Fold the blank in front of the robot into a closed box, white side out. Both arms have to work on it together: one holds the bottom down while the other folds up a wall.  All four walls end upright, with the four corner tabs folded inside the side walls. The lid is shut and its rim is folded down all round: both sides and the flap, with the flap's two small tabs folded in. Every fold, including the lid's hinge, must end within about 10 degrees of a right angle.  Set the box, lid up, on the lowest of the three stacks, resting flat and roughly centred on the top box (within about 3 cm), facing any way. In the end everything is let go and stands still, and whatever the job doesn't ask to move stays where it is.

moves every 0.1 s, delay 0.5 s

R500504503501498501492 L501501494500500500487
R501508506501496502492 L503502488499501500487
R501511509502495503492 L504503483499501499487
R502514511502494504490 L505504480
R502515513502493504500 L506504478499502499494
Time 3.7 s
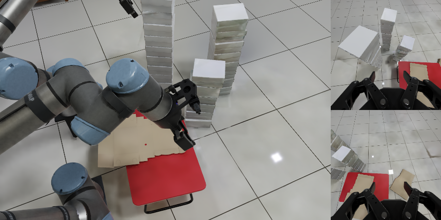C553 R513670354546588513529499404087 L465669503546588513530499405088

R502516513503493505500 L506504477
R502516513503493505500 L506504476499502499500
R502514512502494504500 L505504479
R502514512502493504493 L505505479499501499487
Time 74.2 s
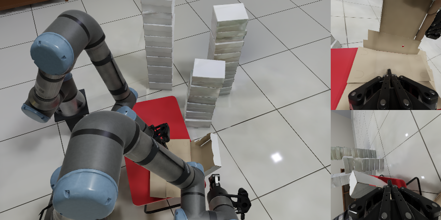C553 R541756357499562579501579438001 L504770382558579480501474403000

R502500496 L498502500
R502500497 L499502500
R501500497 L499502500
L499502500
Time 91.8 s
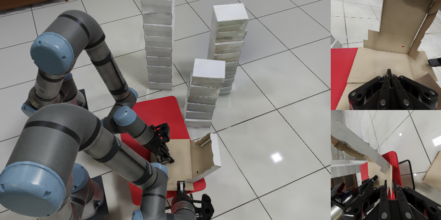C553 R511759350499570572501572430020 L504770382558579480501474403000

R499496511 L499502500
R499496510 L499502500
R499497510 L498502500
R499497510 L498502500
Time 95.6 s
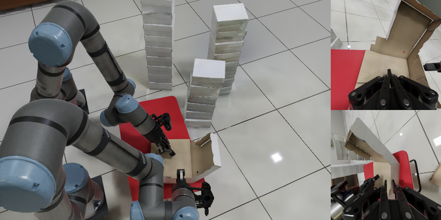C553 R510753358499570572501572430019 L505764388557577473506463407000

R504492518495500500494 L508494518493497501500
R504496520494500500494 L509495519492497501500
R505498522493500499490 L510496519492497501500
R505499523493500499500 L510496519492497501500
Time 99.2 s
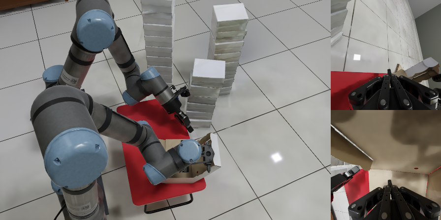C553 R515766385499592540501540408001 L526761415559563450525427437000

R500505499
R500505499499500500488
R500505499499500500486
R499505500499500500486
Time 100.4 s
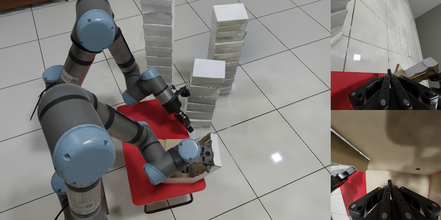C553 R515769385500593537501537407001 L526761415559563450525427437000

R500502499
R500503499
R500503500
R500502500
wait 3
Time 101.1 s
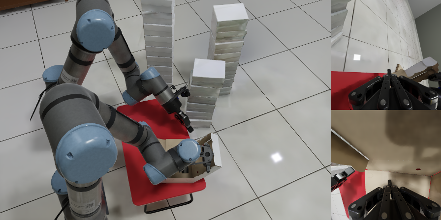C553 R515770385499593537501537407001 L526761415559563450525427437000

hold
R500501500
hold
hold
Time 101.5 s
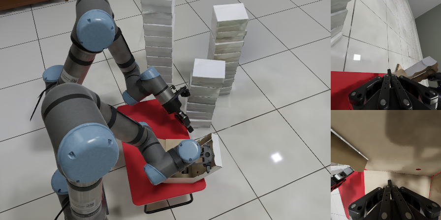C553 R515770385499593537501537407001 L526761415559563450525427437000

hold
hold
hold
R499501500
R499502500
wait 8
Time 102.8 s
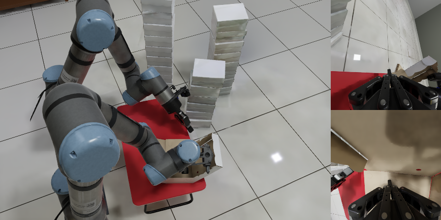C553 R515771385500593537501537407001 L526761415559563450525427437000

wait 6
R499502499
R499502499
R499502499
R499502499
R499502499
R499502499
R499502499
R499502499
R499502499
R499502499
R499502499
R499502499
R499502499
R499502499
R499502499 L505503498
L509506495
L513510493
R499502499 L515511492
L513514491
L510517490
L507514487
L504510483
L503506480
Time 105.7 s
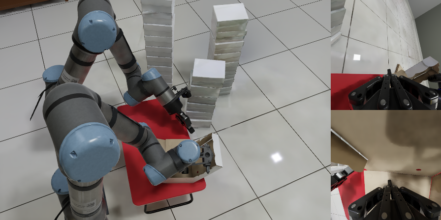C553 R516771385500593537501537407001 L528762414559563450525427437000

L502504481
L496499485500501500500
L491495489500502500500
L488492493
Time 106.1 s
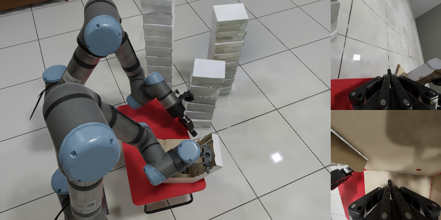C553 R516771385500593537501537407001 L530765412559563450525427437000

L485489493499505500500
L483488492498508501500
L486490493498508501500
L487490491498509501500
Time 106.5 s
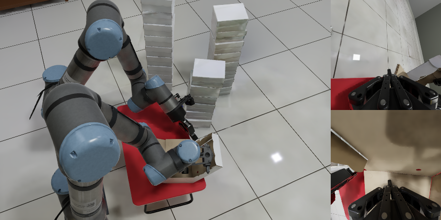C553 R516771385500593537501537407001 L530766407559563450525427437000

L487490489498510501500
L490492490498508501500
R500500500 L500500500500500500500
L500500500500500500500
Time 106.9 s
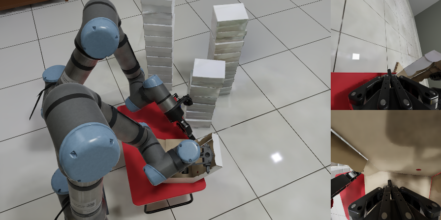C553 R516771385500593537501537407001 L527764405557563447522426436000

L502501502
hold
hold
hold
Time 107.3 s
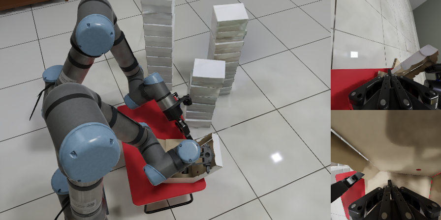C553 R516771385500593538501538407001 L525762403553563443519425436000

hold
hold
hold
hold
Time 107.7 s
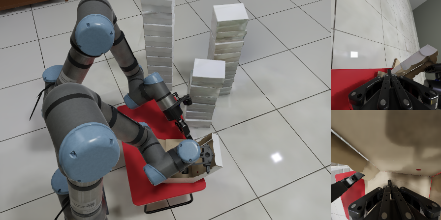C553 R515771385500593537501537407001 L525762403553563442519425436000

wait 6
R500501500
hold
hold
hold
hold
R500502500
R500502500
R500502500
R500502500
R500502499
R500502499
R500502500
R500502500
R499502499
R499502499
R499502499
R499502499
R499502499
R499502499
R499502499
R499502499 L501502502500499500500
R499501499 L502503505501497500500
L498500500500500500500
L495498496499503500500
L494497494499505501500
L492495489498507501500
L492494485498509501500
L494494486498508501500
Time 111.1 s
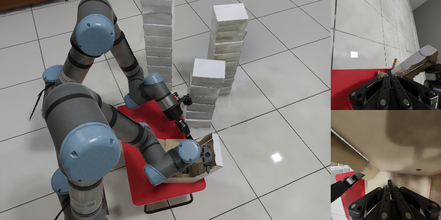C553 R516771386500593538501538407001 L525762404553563443519426436000

L495495483498509501500
L496496481498509501500
L497497483498508501500
L499498485499507500500
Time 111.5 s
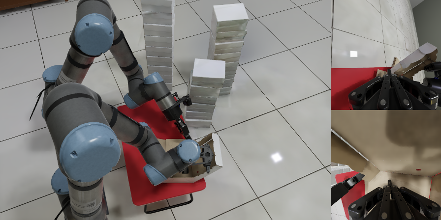C553 R516771386500593538501538407001 L523762402551562441517425436000

L500498487499506500500
L500497495499504500500
L500496502
L495496507500502500500
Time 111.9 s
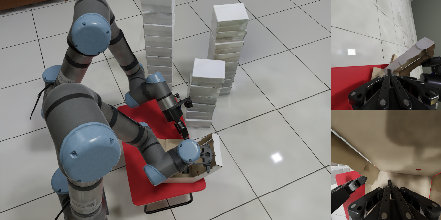C553 R516771386500593538501538407001 L522761398546562436514424436000

L490496511501502500500
L485497513
L481498513502503501500
L480499513502503501500
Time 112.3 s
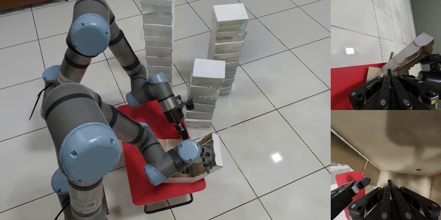C553 R516771386500593538501538407001 L522760395542561433511423437000

L479499513502503501500
L478499513502503501500
L482499511
L481499510502502500500
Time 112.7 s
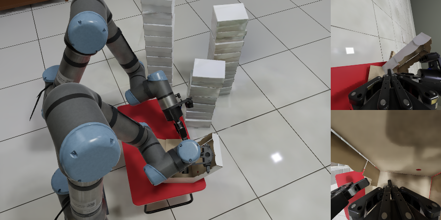C553 R516771386500593538501538407001 L520759398541562433510424436000

L481500510502503500500
L480500510502503500500
L478501510502503501500
L478501510502503501500
